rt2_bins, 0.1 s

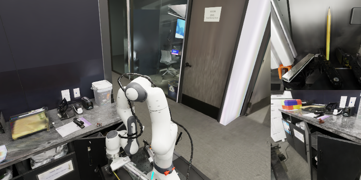R 224 246 -72, 1 1 -100, -6 100 1, 31. Camera -542 554 923, 77 -49 -40, -54 -84 0

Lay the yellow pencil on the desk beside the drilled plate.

0 129 127 137 128 127 128 163
